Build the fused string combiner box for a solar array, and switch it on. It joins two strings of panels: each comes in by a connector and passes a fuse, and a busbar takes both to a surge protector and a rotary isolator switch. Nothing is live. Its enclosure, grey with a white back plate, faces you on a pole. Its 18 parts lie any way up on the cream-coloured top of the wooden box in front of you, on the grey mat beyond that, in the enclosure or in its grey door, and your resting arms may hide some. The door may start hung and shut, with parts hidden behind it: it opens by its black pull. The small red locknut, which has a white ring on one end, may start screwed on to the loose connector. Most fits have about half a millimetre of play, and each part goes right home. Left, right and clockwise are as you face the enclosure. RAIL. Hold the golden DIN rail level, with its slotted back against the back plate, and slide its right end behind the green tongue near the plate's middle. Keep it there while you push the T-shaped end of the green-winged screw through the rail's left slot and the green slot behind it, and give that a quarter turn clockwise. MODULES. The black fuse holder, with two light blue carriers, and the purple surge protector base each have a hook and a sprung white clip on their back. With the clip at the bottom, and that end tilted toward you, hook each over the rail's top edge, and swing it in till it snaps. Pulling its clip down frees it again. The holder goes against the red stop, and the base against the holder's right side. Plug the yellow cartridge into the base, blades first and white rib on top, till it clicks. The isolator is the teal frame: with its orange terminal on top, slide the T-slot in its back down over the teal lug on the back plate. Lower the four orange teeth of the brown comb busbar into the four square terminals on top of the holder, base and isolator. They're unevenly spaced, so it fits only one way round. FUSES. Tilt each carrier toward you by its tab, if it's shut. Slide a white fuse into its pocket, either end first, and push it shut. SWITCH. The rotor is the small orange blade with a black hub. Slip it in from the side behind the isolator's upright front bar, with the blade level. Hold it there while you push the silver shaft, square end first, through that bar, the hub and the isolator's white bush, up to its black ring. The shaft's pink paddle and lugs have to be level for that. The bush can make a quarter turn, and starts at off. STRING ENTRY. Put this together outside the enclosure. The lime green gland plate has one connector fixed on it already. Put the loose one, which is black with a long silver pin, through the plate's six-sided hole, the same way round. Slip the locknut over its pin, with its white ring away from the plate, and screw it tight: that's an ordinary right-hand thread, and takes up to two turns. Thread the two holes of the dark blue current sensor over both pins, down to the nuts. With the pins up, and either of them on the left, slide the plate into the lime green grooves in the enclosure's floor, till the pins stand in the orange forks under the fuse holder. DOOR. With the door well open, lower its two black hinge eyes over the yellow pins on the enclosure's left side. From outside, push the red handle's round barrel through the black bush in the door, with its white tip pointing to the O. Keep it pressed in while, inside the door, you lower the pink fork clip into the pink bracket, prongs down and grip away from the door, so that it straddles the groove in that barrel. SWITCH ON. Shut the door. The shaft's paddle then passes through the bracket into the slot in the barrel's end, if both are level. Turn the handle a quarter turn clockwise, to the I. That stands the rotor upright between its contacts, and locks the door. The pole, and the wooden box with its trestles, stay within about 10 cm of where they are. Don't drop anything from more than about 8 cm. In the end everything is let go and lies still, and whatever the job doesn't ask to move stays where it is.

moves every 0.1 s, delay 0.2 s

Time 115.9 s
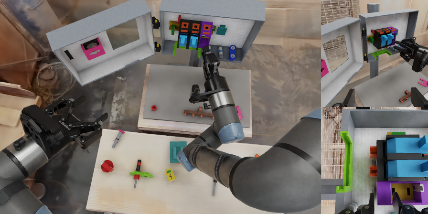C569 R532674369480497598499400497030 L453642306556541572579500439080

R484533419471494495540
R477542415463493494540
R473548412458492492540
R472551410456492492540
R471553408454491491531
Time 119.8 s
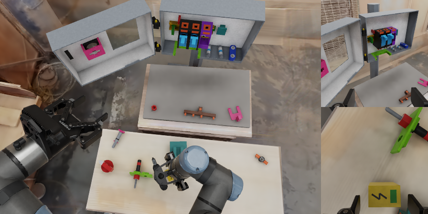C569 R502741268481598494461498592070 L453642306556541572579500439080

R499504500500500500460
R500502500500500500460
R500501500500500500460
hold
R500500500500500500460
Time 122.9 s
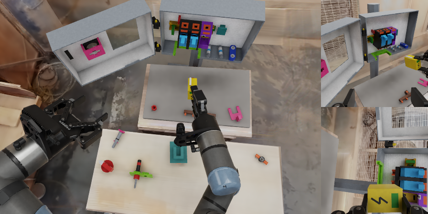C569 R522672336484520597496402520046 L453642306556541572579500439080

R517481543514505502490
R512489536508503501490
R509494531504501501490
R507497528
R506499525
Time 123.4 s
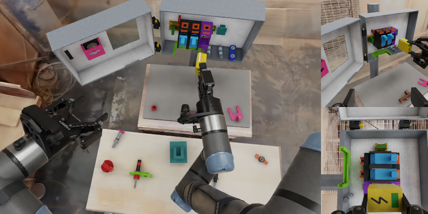C569 R527665349490502599499400502046 L453642306556541572579500439080

R505500522
R504500519
R503500516
R503500513
R502500510
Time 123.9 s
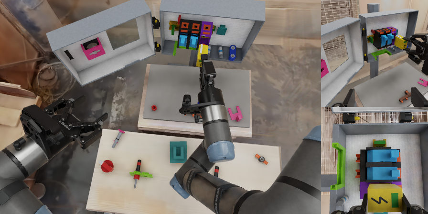C569 R528665356490500599500400501046 L453642306556541572579500439080

R502500508
R501500505
R501500503
R501500502
hold
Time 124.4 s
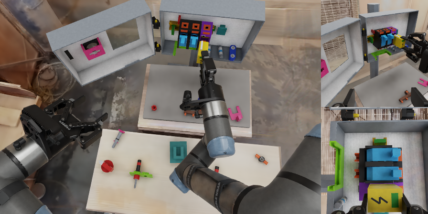C569 R529665359490500599500400500046 L453642306556541572579500439080

hold
R502501501501501499490
R503501502
R503501504
R504501507
R503500509
R502500510
R501500509
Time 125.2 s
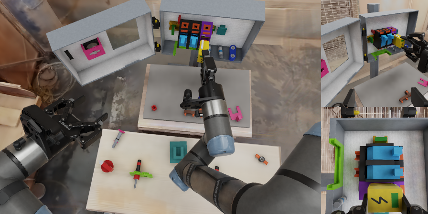C569 R530665360491500600499400500046 L453642306556541572579500439080

R501500508
R501500506
R501500505
R500500503
R500500503
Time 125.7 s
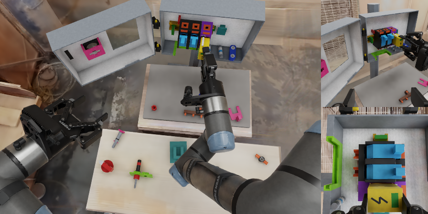C569 R530665363491500600499400500046 L453642306556541572579500439080

R500500502
R500500502
R500500502
R500500502
R500500503
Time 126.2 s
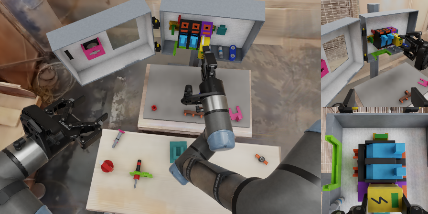C569 R530665364491500600499400500046 L453642306556541572579500439080

R501500505
R501500506
R501500508
R501500507
R501500507
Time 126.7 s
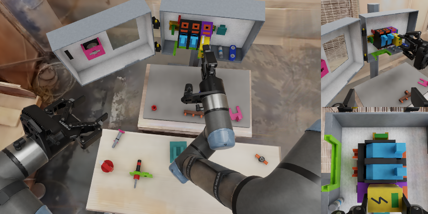C569 R530665365491500600499400500046 L453642306556541572579500439080

R501500507
R501500507
R501500506
R501500505
R501500505
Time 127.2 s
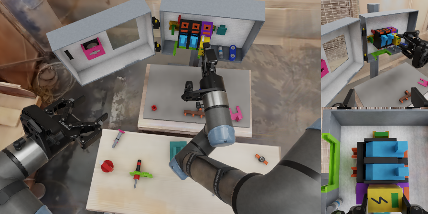C569 R531665367491500600499400500046 L453642306556541572579500439080

R501500505
R501500505
R501500504
R501500504
R501500504
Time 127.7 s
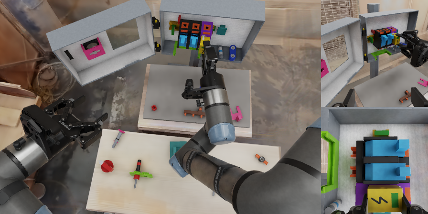C569 R531665369491500600499400499046 L453642306556541572579500439080

R501500504
R500500503
R500500503
R500500502
R500501502
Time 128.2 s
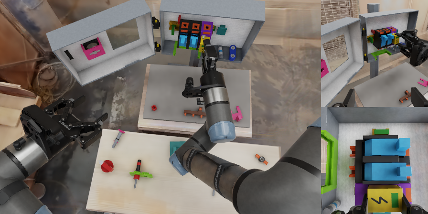C569 R531665370491500600499400499046 L453642306556541572579500439080

hold
R500501502
hold
R500500502
hold
R500500502
hold
hold
R500500500
hold
R500500499
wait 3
R500500499500500500514
R500500499500500500508
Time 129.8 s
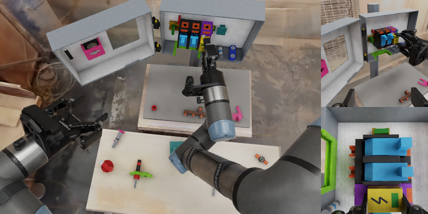C569 R531665371491499600499400499046 L453642306556541572579500439080

R500500499500500500508
R500500499500500500508
R500500499500500500508
hold
hold
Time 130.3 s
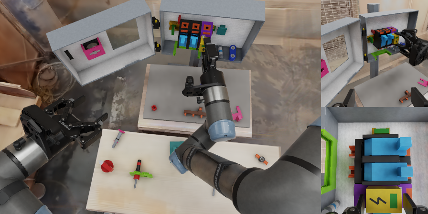C569 R531665371491499600499400499056 L453642306556541572579500439080

hold
R500499494 L503506499499499500507
R500499489 L507511498498498501507
R502499474 L516525494495495502507
R503498460 L524537491492493503507
R508497448499500503500 L532550488489490504500
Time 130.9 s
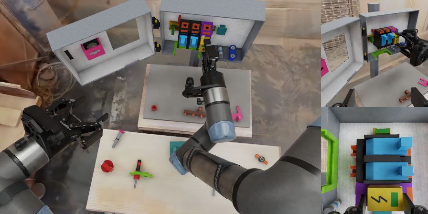C569 R531665369491500600499400500054 L453643306555542572580500440082

R512496439497500506500 L537559486487488504500
R528489435490500517500 L541566484485486505500
R542483433484499528500 L544570483484485505500
R556478432479499537500 L547573481484484505500
R565475431475499544500 L549576480483484506500
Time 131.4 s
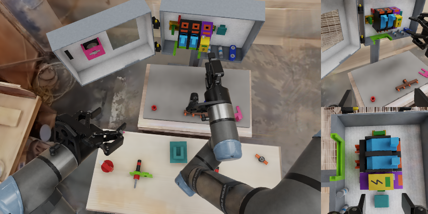C569 R535664354490502600505400503054 L463658303546553571585496448087

R570474429472499548500 L550578480483483506500
R573474428471499550500 L551579479483483506500
R574474427470499551500 L552581479483483506500
R575474426470499551500 L552581478483483506500
R574474426470499552500 L553582478482483507500
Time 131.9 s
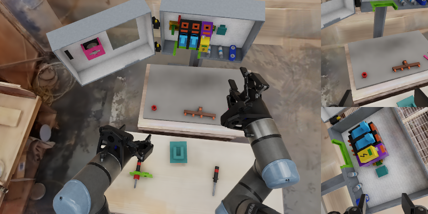C569 R554656335483522596546415528054 L477681297531568566593493464087

R574473425469499552500 L553581479482483507500
R571473427470499550500 L553582478482483507500
R568473428471499549500 L553582478482483507500
R556477440476499540500 L551580479483484507500
R544480451481499533500 L549578479483485507500
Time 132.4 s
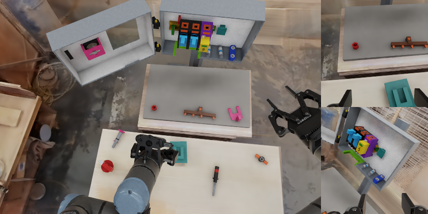C569 R576648314465539585578462549054 L493706292516582555598493482087

R529486467488500522500 L541564483487487506500
R517489480493500514500 L532551486489490505500
R509493489496500507500 L521534491493493503500
R504496495498500504500 L513521494496496502500
R502497498 L507511497498498501500
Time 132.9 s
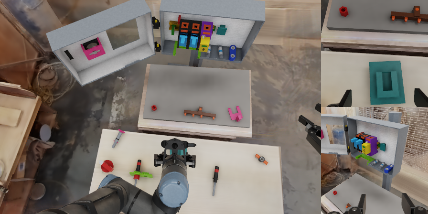C569 R589643300452541577584498554054 L507728286503591542600498498087

R501498500 L504506498
L502503499
hold
hold
hold
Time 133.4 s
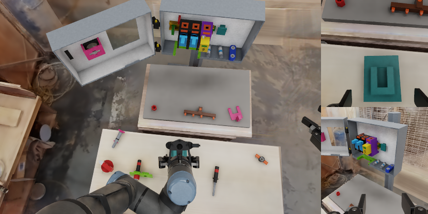C569 R590642300451541577584501554054 L509731285501591541600499500087

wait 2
L500505503
L501510505
L502520509500500501500
L503530513
L503536516
L502541518
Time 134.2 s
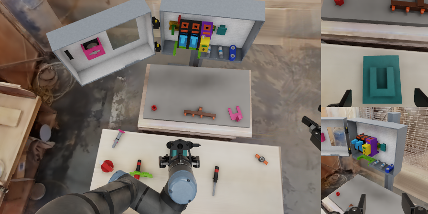C569 R590642300451541577584501554054 L510733286501591540600499500087

L501538517
L500534516
L500526512
L500519509
L500512506
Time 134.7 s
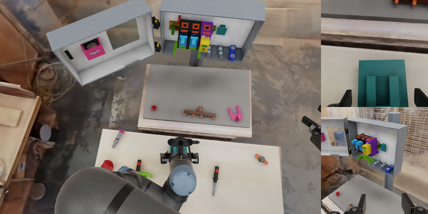C569 R590642300451541577584500554054 L510744291500591540600500500087

L500507504
L500503502500500500460
L500502501500500500460
L500501501500500500460
L500500500
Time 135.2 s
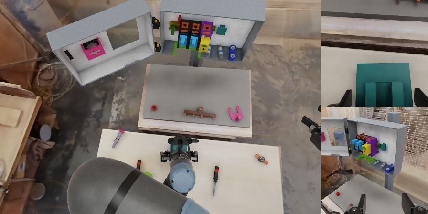C569 R590642300451541577584500554054 L510748293500591540600500500087

L500499500500500500460
L500499500500500500460
L500499500500500500460
L500499500500500500460
R500500500500500500488 L500493499
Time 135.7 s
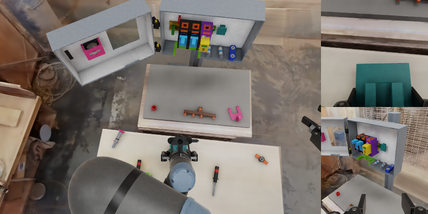C569 R590642300451541577584500554054 L510748293500591541600500500073

R500500500500500500488 L500487499
R500500500500500500488 L500470499
L500455499
R495502501503500499494 L500442501497500499490
R489504503506500498500 L501434503495500499490
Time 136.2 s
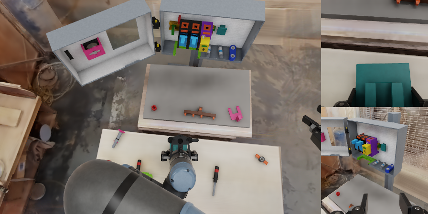C569 R590642300451541577584500554045 L510746293500591540600500500073

R477508506512500496500 L501427507488500496490
R467512509516500495500 L502423512483500495490
R457516511521500494500 L503419516477500493490
R450518512524500494500 L503417518474500492490
R446519513527500493500 L503414519471500491490
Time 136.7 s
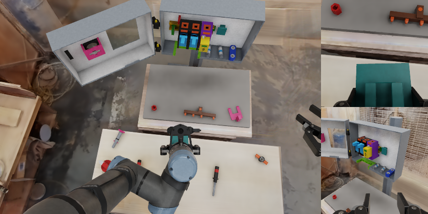C569 R585644301452536580584494553042 L510727295502595532600497500073

R444520512528499493500 L503411520470500490490
R442520512529499493500 L503408521468500489490
R441521512530499493500 L503405521467500489490
R438521510530500493500 L504402522466500489490
R435522508531501494500 L504399523465500489490
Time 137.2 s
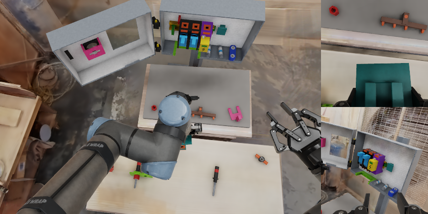C569 R569649306453516587583473549042 L512703302512599503599488502073

R428521501531503498500 L504400523465500489490
R423521494531505501500 L504401523465500489490
R418519480529507508500 L503416519471499490490
R414517469527509514500 L502430515476499492490
R415515458523510519500 L501453509484499495490
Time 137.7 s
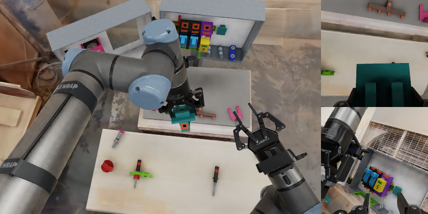C569 R548655308455488588582456536042 L513674309523592468597478508073

R416513450519510523500 L501471505490500497490
R430512454514508522500 L501484502494500498490
R443511461510507519500 L500492501497500499490
R462509473506504513500 L500496500
R476507483503503508500 L500498500
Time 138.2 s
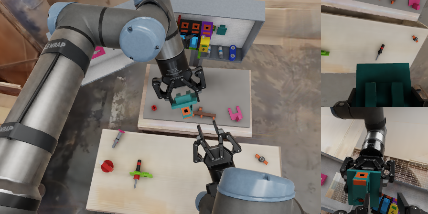C569 R522657295470457585593467517042 L513660312529584453596474512073

R487504491501501504500
R493503495
R497502498
R498502499
hold
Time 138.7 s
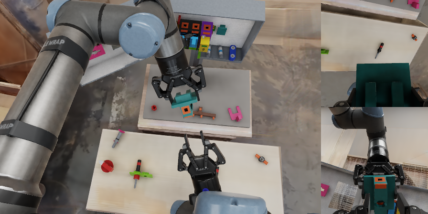C569 R516659291475453585595473514042 L513659312529583453596474513073

hold
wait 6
R500497504
R499495509
R497490518501498499500
R494486527501497498500
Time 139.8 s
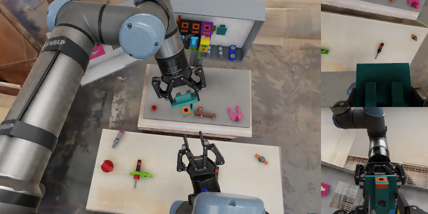C569 R516659291474454585595473514042 L513659312529583453596474513073

R492481534501497498500
R490479538
R490480536
R490481533
R492485526
